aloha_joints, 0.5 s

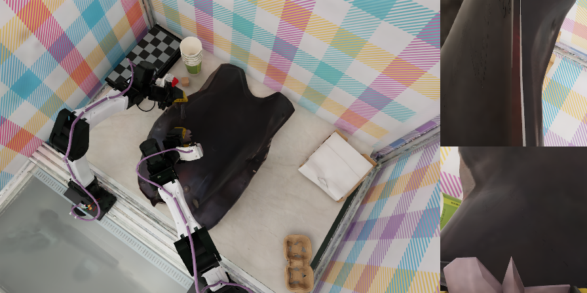R joints 61 112 88 -19 46 92, 350 82 201, 87 10 -47, -34 -57 -75, 49. L joints 0 108 76 -13 50 -73, 472 178 173, 45 -77 -46, 52 -19 83, 9. Camera 110 -223 1293, 24 16 -96, 55 -83 0
[0.001, 1.882, 1.329, -0.223, 0.878, -1.277, 0.10, 1.071, 1.951, 1.534, -0.325, 0.803, 1.598, 0.53]

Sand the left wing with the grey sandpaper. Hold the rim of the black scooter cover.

[0.001, 1.882, 1.329, -0.223, 0.878, -1.277, 0.00, 1.103, 1.995, 1.637, -0.178, 0.798, 1.540, 0.07]
